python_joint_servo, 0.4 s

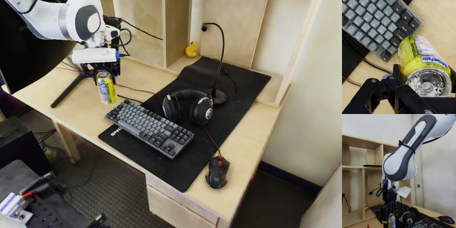R joints -5 17 24 -125 -10 145 -15, 544 190 150, 6 4 -100, -63 78 0, 66. Camera 76 -456 624, 62 44 -64, 58 -82 -1
arm.servo_j([-0.088, 0.303, 0.416, -2.186, -0.168, 2.527, -0.261])
arm.gripper.move(0.066)

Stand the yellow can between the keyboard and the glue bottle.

arm.servo_j([-0.021, 0.434, 0.388, -2.149, -0.265, 2.611, -0.148])
